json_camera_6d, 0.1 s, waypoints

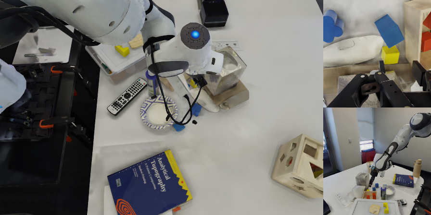R 126 -119 823, 13 15 98, -52 -83 20, 46. Camera 783, -1 -44 -90
{"arm": {"position": [0.126, -0.119, 0.823], "rotation": [-0.845, 0.534, 0.032, -0.518, -0.831, 0.202], "gripper": 0.046}}

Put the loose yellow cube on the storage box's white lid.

{"arm": {"position": [0.130, -0.115, 0.832], "rotation": [-0.836, 0.547, 0.037, -0.531, -0.825, 0.195], "gripper": 0.046}}
